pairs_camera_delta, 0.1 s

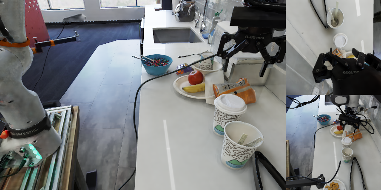R 275 -61 484, 6 82 57, -91 -19 38, 84. Camera 446, -4 -83 -55

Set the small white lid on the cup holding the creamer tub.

position x=-6 y=+6 z=-2 rotation rx=-1.3 ry=-0.4 rz=+1.6 grip=+1
